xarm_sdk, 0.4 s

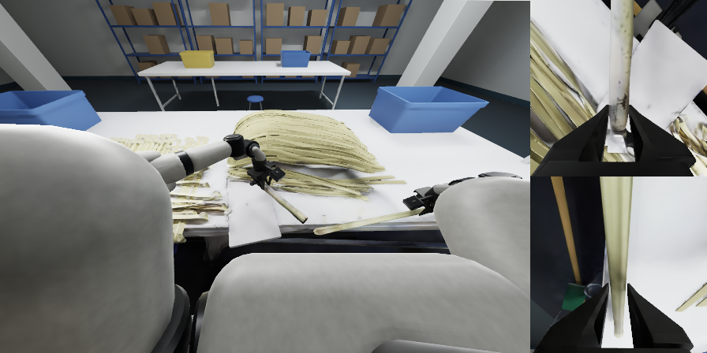R 396 -579 49, 2 -10 -100, 98 18 0, 28. L 482 60 107, -18 -19 -96, -71 71 0, 31. Base. Camera 66 62 586, 70 0 -71, 0 -100 0
right.set_servo_cartesian([396.3, -578.6, 48.6, -180.0, 5.7, 100.6])
right.set_gripper_position(262)
left.set_servo_cartesian([482.3, 59.8, 106.6, -179.9, -15.3, -134.9])
left.set_gripper_position(289)
base.move(0.0, 0.0, 0.0)

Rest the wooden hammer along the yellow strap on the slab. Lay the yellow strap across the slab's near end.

right.set_servo_cartesian([397.8, -573.0, 49.0, -179.8, 6.0, 100.1])
right.set_gripper_position(0)
left.set_servo_cartesian([482.4, 61.6, 109.3, -180.2, -15.3, -133.4])
left.set_gripper_position(0)
base.move(0.0, -0.1, 0.0)
